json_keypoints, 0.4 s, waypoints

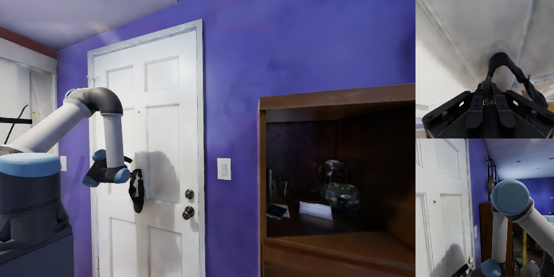R 477 328 11, 74 19 -65, 8 -98 -20, 9. Camera -64 -657 293, 84 55 -1, 54 -84 -1
{"arm": {"points": [388.5, 304.5, 88.7, 475.6, 341.8, 13.6, 477.9, 313.3, 7.9]}}

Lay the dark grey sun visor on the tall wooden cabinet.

{"arm": {"points": [315.0, 230.4, 218.0, 382.6, 252.9, 120.9, 382.5, 232.8, 118.3]}}
